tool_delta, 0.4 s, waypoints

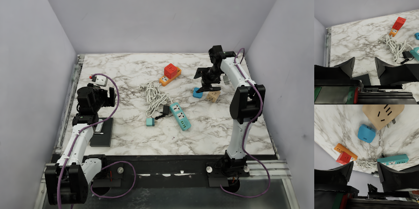R 227 836 599, -17 98 13, 10 14 -98, 82. L -241 777 504, 21 35 91, 97 0 -23, 68. Camera 960, 0 87 49, 100 0 0

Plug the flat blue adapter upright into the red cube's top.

R535487562485530539501 L500500500500500500501
